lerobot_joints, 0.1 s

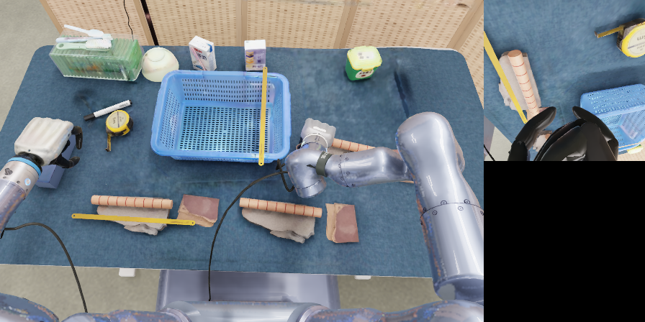R joints 77 -97 19 -81 28 74 -56, 468 -142 21, 9 57 -82, 93 -34 -13, 16, tips -27 99 106, -49 114 132, -46 76 90, -56 72 72, -63 75 50. L joints -24 -51 -9 -111 61 57 21, 386 385 159, 12 -44 -89, 98 -9 18, 18, tips 20 97 108, 46 114 133, 39 78 83, 46 78 64, 56 80 46. Camera 18 2 826, 46 1 -89, 0 -100 -2
{"right_j1.pos": 77.4, "right_j2.pos": -96.9, "right_j3.pos": 19.4, "right_j4.pos": -81.4, "right_j5.pos": 27.6, "right_j6.pos": 73.9, "right_j7.pos": -55.7, "right_grip.pos": 16, "right_thumb_x.pos": -26.7, "right_thumb_y.pos": 99.1, "right_thumb_z.pos": 106.2, "right_index_x.pos": -48.7, "right_index_y.pos": 114.2, "right_index_z.pos": 132.2, "right_middle_x.pos": -45.8, "right_middle_y.pos": 75.7, "right_middle_z.pos": 89.8, "right_ring_x.pos": -56.0, "right_ring_y.pos": 72.3, "right_ring_z.pos": 72.1, "right_little_x.pos": -63.4, "right_little_y.pos": 74.6, "right_little_z.pos": 50.5, "left_j1.pos": -23.5, "left_j2.pos": -50.8, "left_j3.pos": -8.9, "left_j4.pos": -111.2, "left_j5.pos": 61.4, "left_j6.pos": 56.6, "left_j7.pos": 21.1, "left_grip.pos": 19, "left_thumb_x.pos": 20.2, "left_thumb_y.pos": 96.6, "left_thumb_z.pos": 108.3, "left_index_x.pos": 46.0, "left_index_y.pos": 113.9, "left_index_z.pos": 133.1, "left_middle_x.pos": 38.6, "left_middle_y.pos": 78.4, "left_middle_z.pos": 82.6, "left_ring_x.pos": 46.3, "left_ring_y.pos": 78.4, "left_ring_z.pos": 63.6, "left_little_x.pos": 56.4, "left_little_y.pos": 80.3, "left_little_z.pos": 46.3}

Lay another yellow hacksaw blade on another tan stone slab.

{"right_j1.pos": 77.4, "right_j2.pos": -96.7, "right_j3.pos": 19.5, "right_j4.pos": -81.6, "right_j5.pos": 27.7, "right_j6.pos": 74.0, "right_j7.pos": -55.7, "right_grip.pos": 25, "right_thumb_x.pos": -26.7, "right_thumb_y.pos": 99.1, "right_thumb_z.pos": 106.2, "right_index_x.pos": -48.7, "right_index_y.pos": 114.2, "right_index_z.pos": 132.2, "right_middle_x.pos": -45.8, "right_middle_y.pos": 75.7, "right_middle_z.pos": 89.8, "right_ring_x.pos": -56.0, "right_ring_y.pos": 72.3, "right_ring_z.pos": 72.1, "right_little_x.pos": -63.3, "right_little_y.pos": 74.6, "right_little_z.pos": 50.5, "left_j1.pos": -23.5, "left_j2.pos": -50.8, "left_j3.pos": -8.9, "left_j4.pos": -111.2, "left_j5.pos": 61.4, "left_j6.pos": 56.6, "left_j7.pos": 21.1, "left_grip.pos": 25, "left_thumb_x.pos": 19.9, "left_thumb_y.pos": 96.9, "left_thumb_z.pos": 107.7, "left_index_x.pos": 45.9, "left_index_y.pos": 113.1, "left_index_z.pos": 132.8, "left_middle_x.pos": 38.6, "left_middle_y.pos": 78.4, "left_middle_z.pos": 82.5, "left_ring_x.pos": 46.3, "left_ring_y.pos": 78.4, "left_ring_z.pos": 63.6, "left_little_x.pos": 56.3, "left_little_y.pos": 80.3, "left_little_z.pos": 46.3}
